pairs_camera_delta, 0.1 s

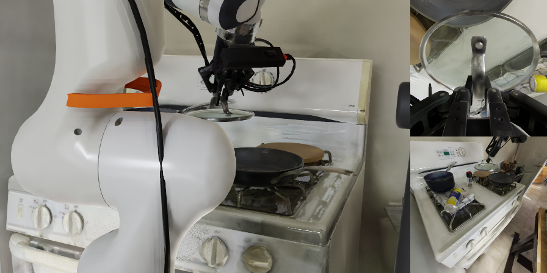R 35 -87 1120, -17 77 62, -93 9 -37, 16. Camera 358, 0 -98 -22

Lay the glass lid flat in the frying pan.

position x=+41 y=+22 z=-57 rotation rx=+1.6 ry=-0.7 rz=+0.8 grip=-16
